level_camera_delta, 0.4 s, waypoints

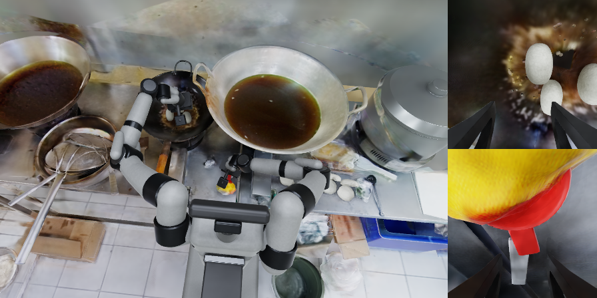R 59 1156 555, 9 98 16, -88 0 48, 41. L -163 926 763, 18 93 33, -97 22 -8, 52. Camera 1185, 1 86 51, 100 -1 0

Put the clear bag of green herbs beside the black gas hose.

R531437474506501492505 L500500500500500500501
